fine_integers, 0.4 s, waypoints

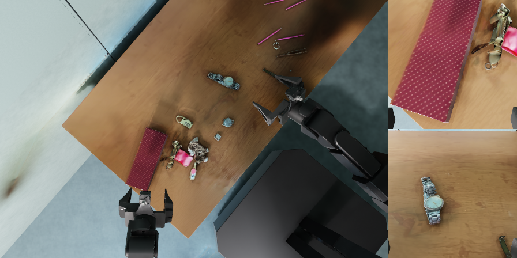R 446 -225 85, 93 1 -38, 1 -100 1, 99. L 515 213 85, 48 -51 -72, -78 -61 -8, 92. Camera 482 59 981, 6 -7 -100, -76 -65 0
44601,-22505,8498,-26054,-161,-17550,9905,51484,21326,8474,24010,-12187,10271,9213

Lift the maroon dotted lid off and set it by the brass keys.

44601,-22505,8498,-26054,-161,-17550,9883,55838,22877,8000,22464,-15569,6596,8717
